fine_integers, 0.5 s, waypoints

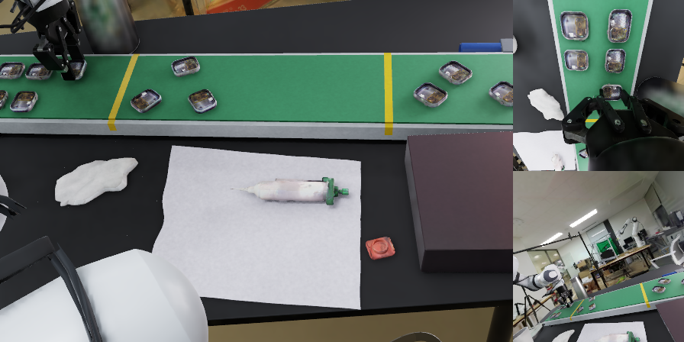R 682 275 69, 1 -2 -100, 100 -3 1, 46. Camera -123 -204 748, 63 14 -76, 9 -99 -11
68170,27511,6923,22384,21700,-128,4586

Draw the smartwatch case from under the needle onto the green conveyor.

68334,28366,6600,22529,21961,-59,584
